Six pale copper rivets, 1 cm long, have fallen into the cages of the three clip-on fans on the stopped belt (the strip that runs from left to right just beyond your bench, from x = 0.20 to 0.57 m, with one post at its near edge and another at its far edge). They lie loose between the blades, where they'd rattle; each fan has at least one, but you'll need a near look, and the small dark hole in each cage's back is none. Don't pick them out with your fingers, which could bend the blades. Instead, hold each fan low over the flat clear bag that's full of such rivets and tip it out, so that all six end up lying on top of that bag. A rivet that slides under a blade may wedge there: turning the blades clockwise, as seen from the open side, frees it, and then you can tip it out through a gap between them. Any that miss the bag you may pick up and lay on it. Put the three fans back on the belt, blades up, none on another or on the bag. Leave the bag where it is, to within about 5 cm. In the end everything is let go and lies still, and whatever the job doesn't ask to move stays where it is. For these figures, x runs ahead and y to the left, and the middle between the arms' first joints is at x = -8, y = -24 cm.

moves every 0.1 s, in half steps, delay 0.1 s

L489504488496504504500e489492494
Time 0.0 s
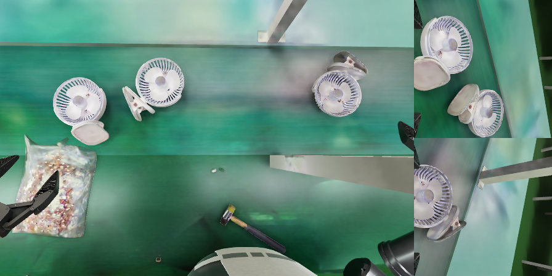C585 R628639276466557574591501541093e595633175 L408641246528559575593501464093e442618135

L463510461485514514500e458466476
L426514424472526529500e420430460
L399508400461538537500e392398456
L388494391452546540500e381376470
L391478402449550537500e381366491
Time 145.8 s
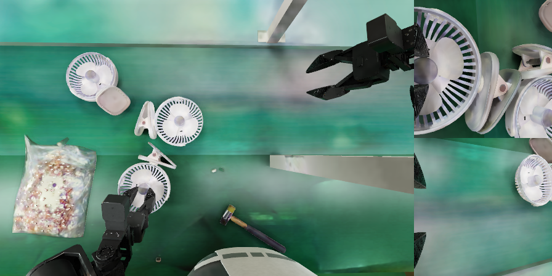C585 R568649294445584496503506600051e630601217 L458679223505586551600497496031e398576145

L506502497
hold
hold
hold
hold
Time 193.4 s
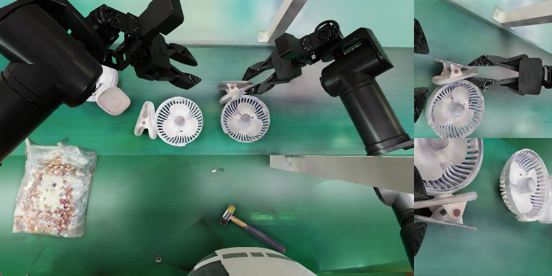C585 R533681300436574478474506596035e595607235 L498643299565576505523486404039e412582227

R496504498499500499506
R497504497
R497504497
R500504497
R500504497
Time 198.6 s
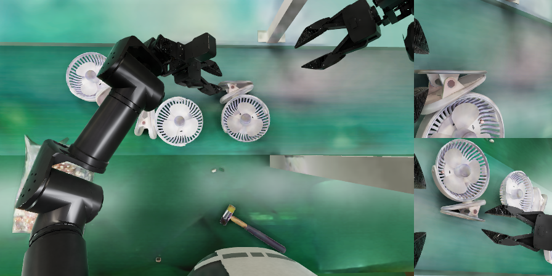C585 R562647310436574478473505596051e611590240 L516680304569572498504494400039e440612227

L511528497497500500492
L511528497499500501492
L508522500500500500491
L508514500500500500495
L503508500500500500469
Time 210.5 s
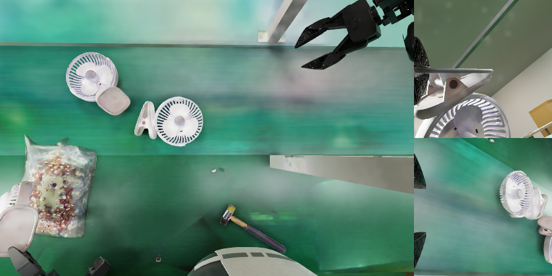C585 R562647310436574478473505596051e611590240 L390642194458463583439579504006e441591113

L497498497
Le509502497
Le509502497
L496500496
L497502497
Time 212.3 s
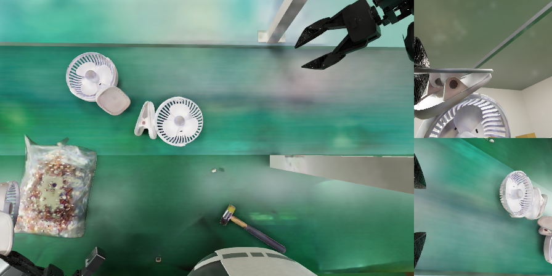C585 R562647310436574478473505596051e611590240 L379641191434461564461591515006e441593114

L472500502532482461495e497502503
L476506504535480459495e497502503
L480512505538480456495e496504504
L487516507541482453495e496504504
L494520511541482453495e496502504
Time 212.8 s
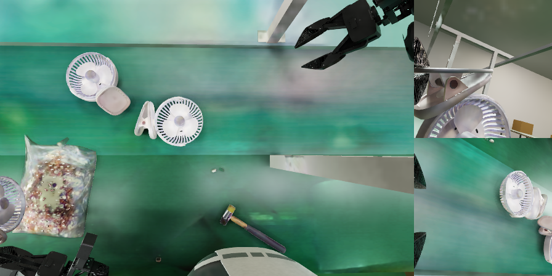C585 R562647310436574478473505596051e611590240 L373645190411475538492591540006e441593114

L504526516542482452495e496504504
L512530522544482450495e496506504
L522530526542482449495e496504504
L530528529541484450495e494502503
L539526535540484452495e494502503
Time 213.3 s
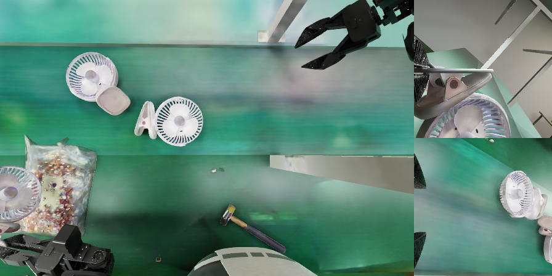C585 R562647310436574478473505596051e611590240 L376654193402510517520568571006e440594115

L546526539538486450495e496504504
L553522544537488451495e497502503
L557518543534488454495e497502503
L561514544532488456495e496504504
L561508544529490458495e496504504
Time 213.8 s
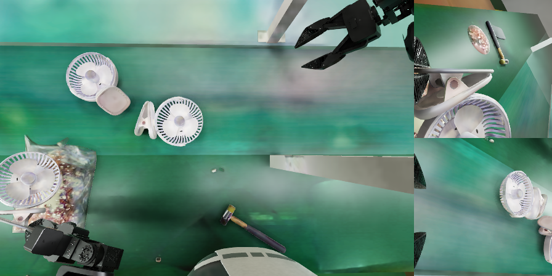C585 R562647310436574478473505596051e611590240 L390662201413548513530532590005e439595116

L560504543525492462495e497502503
L557500540522494465495e497502503
L553496535519494468495e497502503
L546494531516496474495e496500501
L536494526513496479495e497502503
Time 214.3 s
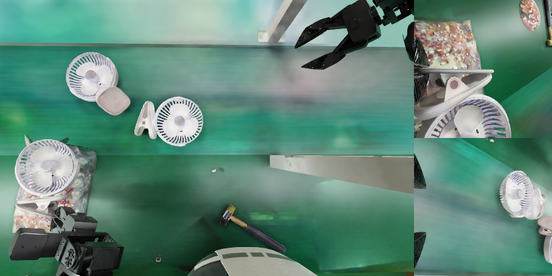C585 R562647310436574478473505596051e611590240 L405664208430570517529506595005e439595116

L528494521510498485495e497502503
L517494515507500493495e499500501
L507496510e499500501
L503498506
L503498506
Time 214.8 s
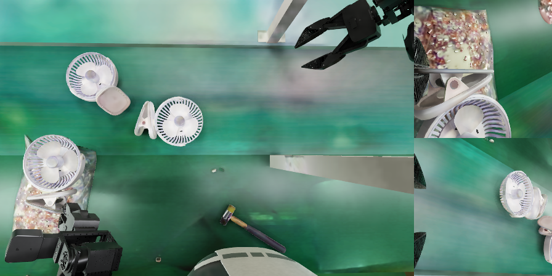C585 R562647310436574478473505596051e611590240 L408664211435574519528501596005e439596116

L503498506
L501498504
L501498504
hold
L493500510501502501495e498506504
L471502536503508509495e495522515
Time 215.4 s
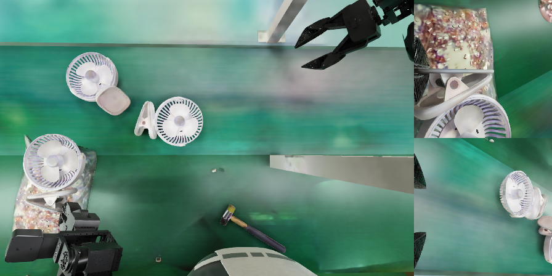C585 R562647310436574478473505596051e611590240 L408663212435573520529499596005e438598118

L439506569505518520495e491542531
L407508599506524527495e487558548
L381508613503524530495e484570565
L355504621501522530495e481576582
L340502616499518525495e479576594
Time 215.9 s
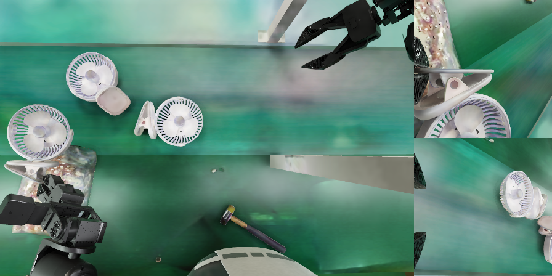C585 R562647310436574478473505596051e611590240 L385666237427558537549506587005e435609130

L330504600497510517495e479570606
L331510577494504505496e480562613
L343518555495500494495e480550615
L366526536498496483495e481536611
L399534524502494473495e482524606
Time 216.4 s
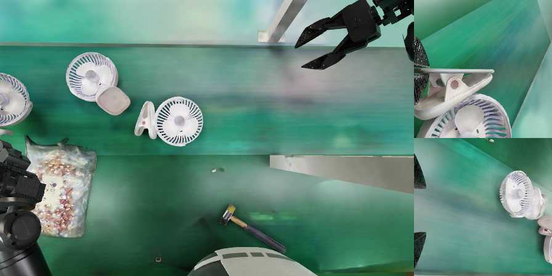C585 R562647310436574478473505596051e611590240 L348672255430559540556511582005e431623155

L432538518505494468495e485516594
L460536516507494469495e488508580
L481526515508496473495e491502561
L495516513506498483495e493500537
L497506506503498492495e498500516
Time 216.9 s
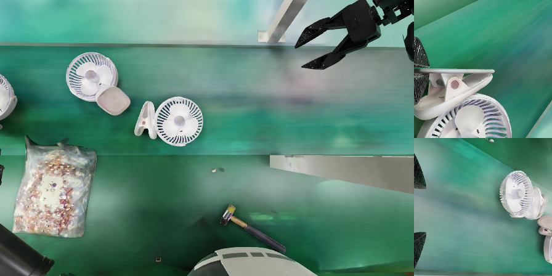C585 R562647310436574478473505596051e611590240 L339679259444572541554495584005e428626172

hold
hold
hold
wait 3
L500512500
L500524500
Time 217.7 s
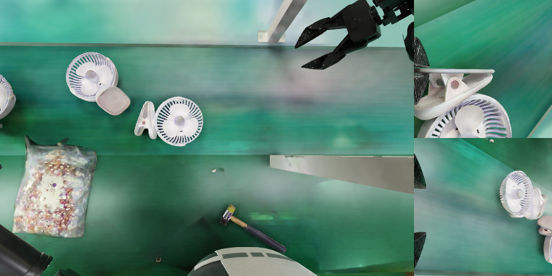C585 R562647310436574478473505596051e611590240 L339680259445573541554493584005e428626174

L501526499
L504522499
L504518499
L504516499
L503514497
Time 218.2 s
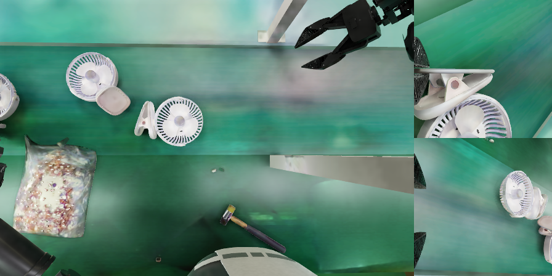C585 R562647310436574478473505596051e611590240 L339684259445573541554494584005e428626174

L501508499500500500523
L501506499500500500523
L504506499500500500520
L504506496497500500508
L507508496
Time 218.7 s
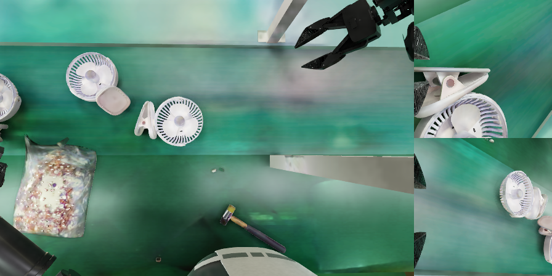C585 R562647310436574478473505596051e611590240 L338685259445572542554493584027e428626174

L506508497
L503504497
L501504499
L512470492500500500507
L520438484500500500507
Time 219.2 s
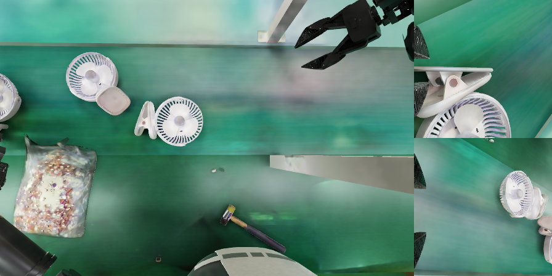C585 R562647310436574478473505596051e611590240 L340684259445573541554494584028e429627173

L517422484501500501510
L519428482501500501507
L539422469
L556412455
L558414451
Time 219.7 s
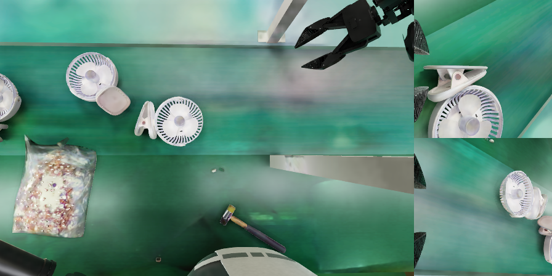C585 R562647310436574478473505596051e611590240 L350665251446574541555494583038e433629171

L554422455e530510485
L554426458e524508496
L551430449
L528456474
L502486490e500498489
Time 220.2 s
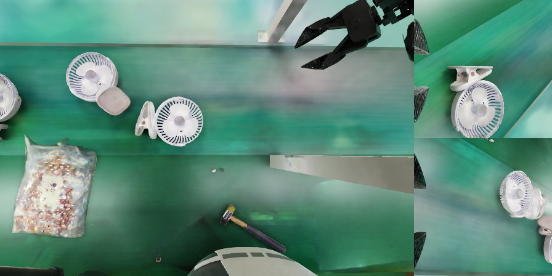C585 R562647310436574478473505596051e611590240 L363648241445573541555494584038e440631170

Le499498490
hold
hold
hold
L504504496e502500490
L520518484496504496500e505498470
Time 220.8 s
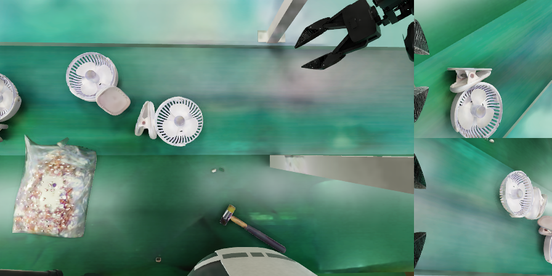C585 R562647310436574478473505596051e611590240 L363648241445572541554494584038e440630166

L543540464490510490500e504492444
L560558441485512484500e505484418
L576568420479514478500e507474400
L583568402477514475500e507462391
L587564388474510472500e510450389
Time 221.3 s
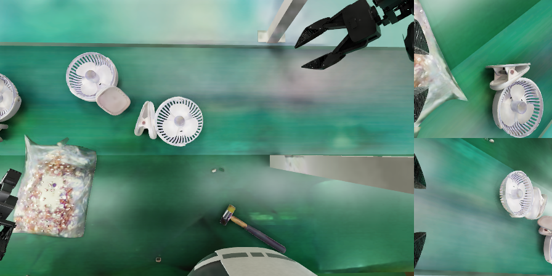C585 R562647310436574478473505596051e611590240 L380660227462584538563494577038e441625149

L587554379475506471500e510442391
L583542381475506471500e511438404
L570528390477502475500e508440421
L550518414482500481500e506450442
L533510444489500488500e505468465
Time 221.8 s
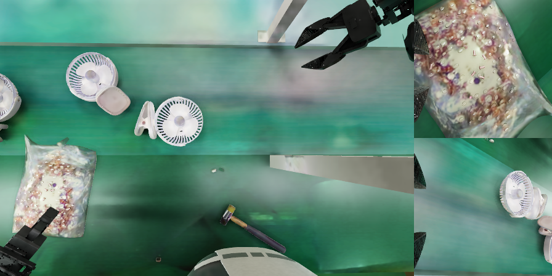C585 R562647310436574478473505596051e611590240 L399669202484596522565494576038e442614129

L513506476495500494500e503486486
L504502493
hold
hold
hold
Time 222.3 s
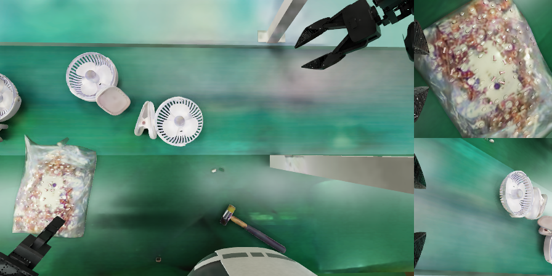C585 R562647310436574478473505596051e611590240 L400669199486597520565494576038e443610126

hold
hold
hold
hold
hold
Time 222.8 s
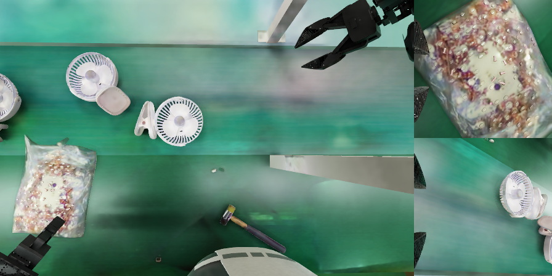C585 R562647310436574478473505596051e611590240 L400669198486597520565494576038e443610126

hold
hold
hold
hold
hold
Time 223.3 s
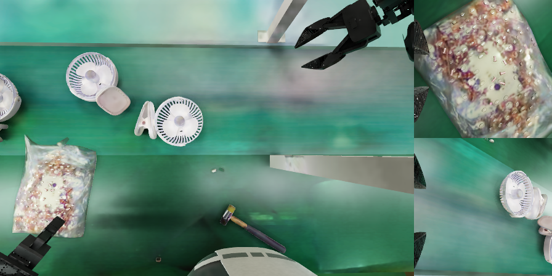C585 R562647310436574478473505596051e611590240 L400669198486597520565494576038e443610126

done
